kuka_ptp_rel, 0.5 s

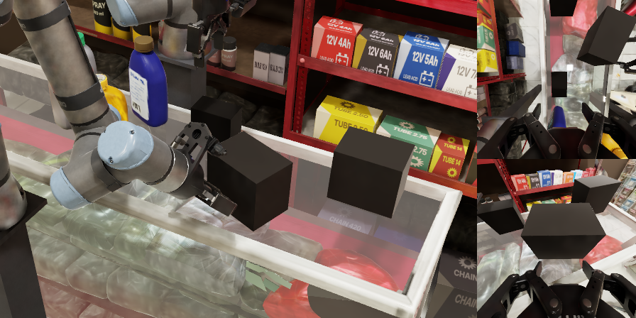R joints -62 -108 -147 18 116 -33, 407 -188 61, 24 63 -74, 93 -36 0, 87. L joints -125 -81 -116 -73 90 -35, 259 48 213, -1 0 -100, 0 -100 0, 88. Camera 838 -1043 894, -33 72 -61, 90 44 3

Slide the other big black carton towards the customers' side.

R: PTP_REL {A1 2.45, A2 -1.40, A3 2.74, A4 -0.82, A5 -0.79, A6 1.22}
